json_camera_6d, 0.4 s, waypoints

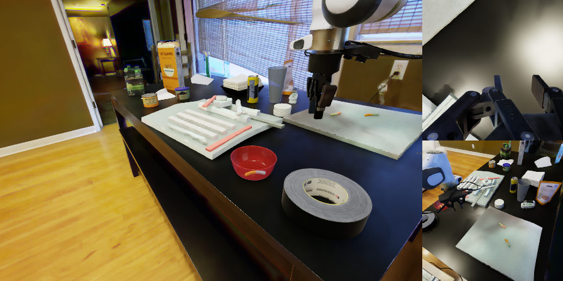R 308 -84 600, 8 89 45, -7 46 -88, 40. Camera 337, -6 -89 -46
{"arm": {"position": [0.308, -0.084, 0.600], "rotation": [0.994, -0.036, -0.102, -0.074, 0.460, -0.885], "gripper": 0.040}}

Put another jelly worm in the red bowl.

{"arm": {"position": [0.448, -0.132, 0.672], "rotation": [0.998, -0.045, -0.049, -0.023, 0.453, -0.891], "gripper": 0.040}}
